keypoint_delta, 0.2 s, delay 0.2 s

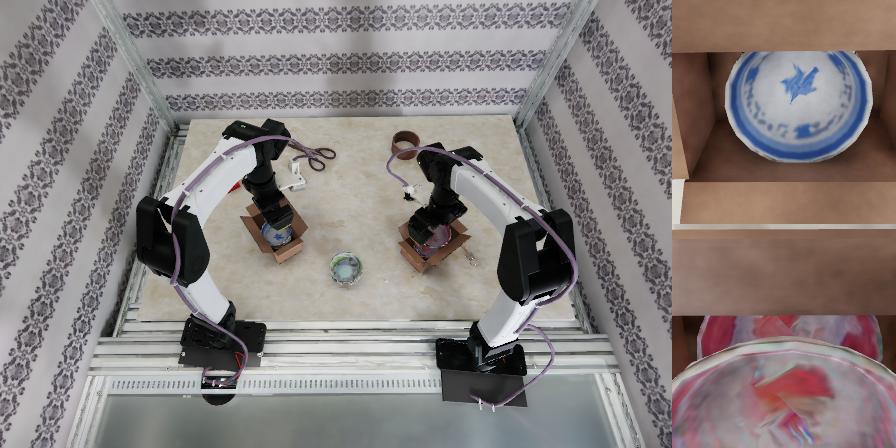R 223 812 450, 2 100 -4, 80 1 61, 79. L -179 764 486, -2 100 -1, 56 0 -83, 92. Camera 925, -2 87 50, 100 2 0

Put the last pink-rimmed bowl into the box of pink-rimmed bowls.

R503499496511502513489500500 L500500500502500496497500504
